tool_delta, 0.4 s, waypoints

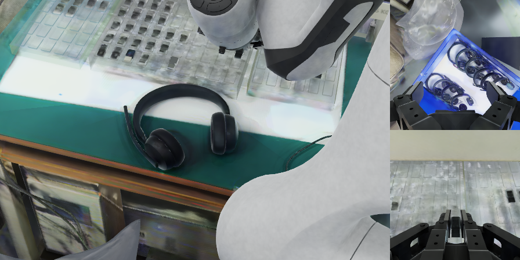R 79 783 879, 17 79 59, 96 1 -28, 13. L -461 562 319, -1 100 2, 50 2 -87, 85. Camera 874, 0 76 65, 100 0 0

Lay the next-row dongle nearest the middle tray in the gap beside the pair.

R481400493500501500487
